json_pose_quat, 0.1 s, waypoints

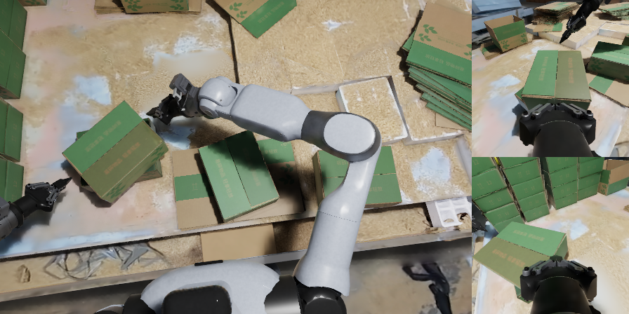R 570 155 221, 22 74 -63, 90 -41 -17, 0. L 394 391 222, 58 -50 -64, -70 -71 -8, 0. Camera 112 -58 1208, 28 -4 -96, -13 -99 0
{"right": {"position": [0.570, 0.155, 0.221], "rotation": [0.291, -0.779, -0.457, -0.315], "gripper": 0.000}, "left": {"position": [0.394, 0.391, 0.222], "rotation": [0.126, 0.831, -0.360, 0.405], "gripper": 0.000}}

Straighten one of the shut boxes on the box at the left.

{"right": {"position": [0.570, 0.155, 0.206], "rotation": [0.287, -0.780, -0.457, -0.316]}, "left": {"position": [0.394, 0.391, 0.207], "rotation": [0.125, 0.832, -0.357, 0.406]}}
